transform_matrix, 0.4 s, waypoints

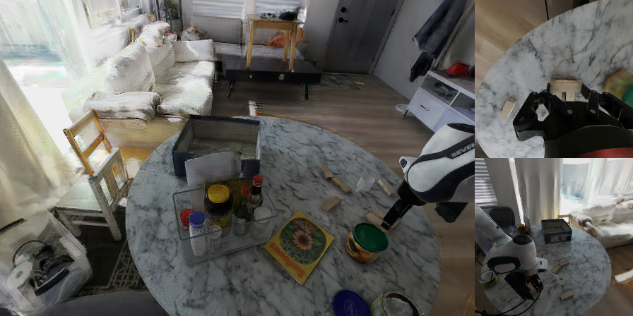R 390 -262 30, 0 -1 -100, 2 100 -1, 75. Camera 361 420 600, 59 -51 -63, -61 -79 7
matrix: -1.000 0.024 -0.003 0.390 0.024 1.000 -0.007 -0.262 0.003 -0.007 -1.000 0.030; gripper: 0.075

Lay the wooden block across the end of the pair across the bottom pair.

matrix: -1.000 0.012 -0.003 0.391 0.012 1.000 -0.004 -0.262 0.003 -0.004 -1.000 0.029; gripper: 0.034
